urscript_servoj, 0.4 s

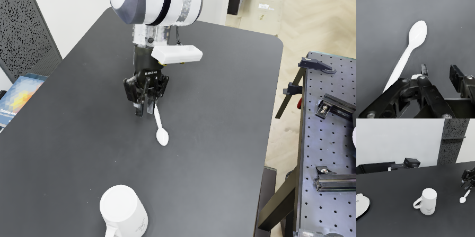R joints -9 37 4 -113 45 134 -17, 573 47 60, -4 54 -84, 43 77 47, 36. Camera 370 436 620, 16 -56 -81, -96 -28 0
servoj([-0.1514, 0.6427, 0.0616, -1.9698, 0.7810, 2.3430, -0.3007])
rq_move(150)

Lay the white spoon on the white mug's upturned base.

servoj([-0.0442, 0.6161, -0.0778, -1.9323, 0.6400, 2.2595, 0.1997])
rq_move(152)
